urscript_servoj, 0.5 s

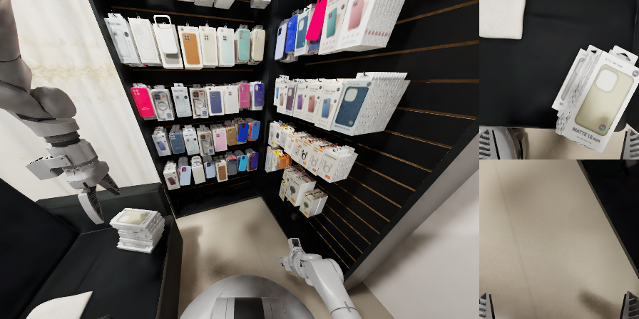R joints -67 0 0 -101 0 -56 0, 420 -229 -168, 48 0 -88, -1 -100 -1, 119. L joints -97 -3 -130 -108 88 36 45, 375 485 315, 0 0 -100, 95 31 0, 119. Base. Head 0 30. Camera 38 24 692, 87 0 -50, 0 -100 -1
servoj([-1.1717, 0.0084, 0.0075, -1.7672, 0.0069, -0.9705, -0.0038]) # right
rq_move(2) # right
servoj([-1.6904, -0.0503, -2.2754, -1.8840, 1.5289, 0.6316, 0.7926]) # left
rq_move(2) # left
set_base([0.000, 0.000, 0.0000])
set_head([-0.0022, 0.5245])

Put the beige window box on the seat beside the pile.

set_base([0.016, -0.001, 0.0000])
set_head([0.0000, 0.5241])
